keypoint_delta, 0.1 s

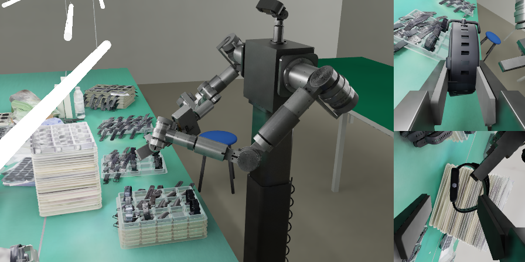R -127 682 1754, -71 45 -54, -28 -88 -38, 38. L -181 688 1685, -15 41 90, 85 -41 33, 19. Camera 903, 0 34 94, 100 0 0

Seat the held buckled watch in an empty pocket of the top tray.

R500499503498496499500504503 L500500500494503497505497502
